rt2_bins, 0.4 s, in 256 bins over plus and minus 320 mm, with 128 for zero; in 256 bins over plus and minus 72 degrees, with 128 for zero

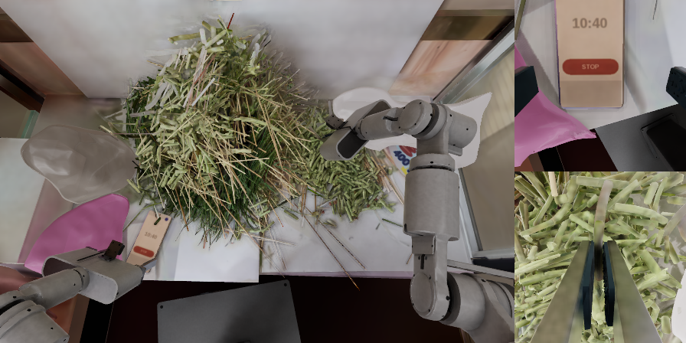R 649 -427 105, 39 16 -91, 58 -81 10, 5. L 423 133 75, 26 -14 -96, -46 -89 0, 94. Base. Camera 332 -197 776, 35 -3 -94, -16 -99 -3

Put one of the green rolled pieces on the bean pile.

0 139 127 130 141 127 107 255 128 128 128 128 128 128 0 128 128 128
